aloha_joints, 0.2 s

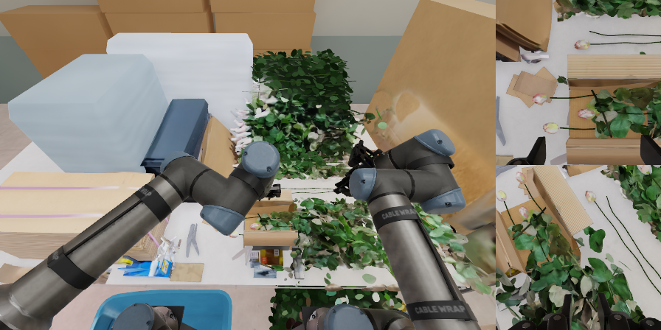R joints -93 -69 -111 -78 115 -62, 385 -344 357, 22 41 -88, 88 -47 0, 27. L joints -127 -79 -100 -76 102 -37, 332 -45 374, 34 1 -94, 1 -100 0, 87. Camera -54 -23 947, 68 1 -73, 1 -100 0
[-2.221, -1.370, -1.740, -1.327, 1.784, -0.642, 0.99, -1.624, -1.198, -1.937, -1.358, 2.007, -1.088, 0.31]

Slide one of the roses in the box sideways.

[-2.221, -1.370, -1.740, -1.327, 1.784, -0.642, 1.00, -1.634, -1.249, -1.904, -1.421, 2.037, -1.274, 0.30]
